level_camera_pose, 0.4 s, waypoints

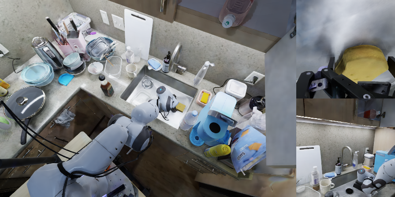R 259 1122 495, 48 87 3, 10 -9 99, 88. Camera 971, 1 89 45, 100 -1 0
R565780374548587503510491599088

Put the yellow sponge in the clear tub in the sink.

R562780368539592500510496599087
